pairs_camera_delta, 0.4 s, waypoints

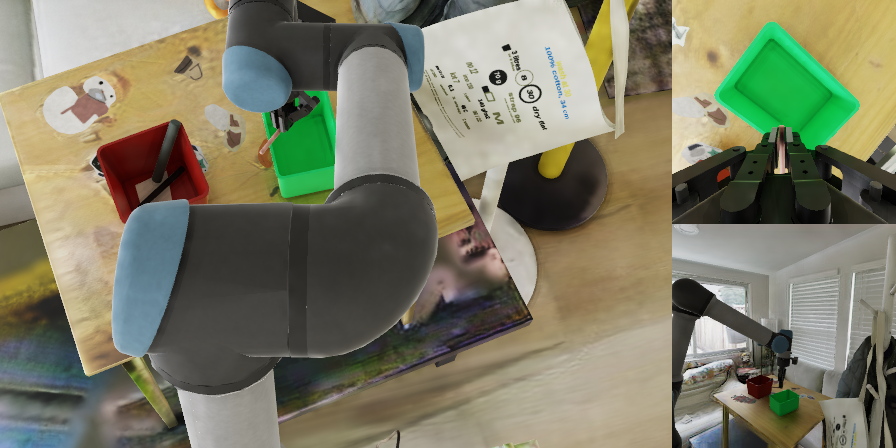R -76 -150 1263, 4 50 86, 81 49 -32, 5. Camera 1744, 0 -42 -91

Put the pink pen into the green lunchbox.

position x=+31 y=+15 z=+42 rotation rx=-0.2 ry=+0.4 rz=-0.6 grip=-5
